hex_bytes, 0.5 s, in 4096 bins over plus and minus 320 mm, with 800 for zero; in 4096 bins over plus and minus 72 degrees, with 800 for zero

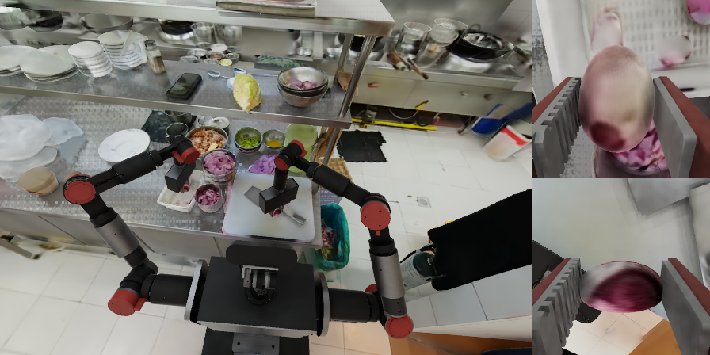R 66 783 439, 0 100 0, 86 0 51, 38. L -325 765 541, -20 98 6, 28 -1 96, 33. Camera 920, 3 79 62, 100 -3 0

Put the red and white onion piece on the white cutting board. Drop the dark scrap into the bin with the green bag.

819BD37F97848D89E686C80080080080080080095F
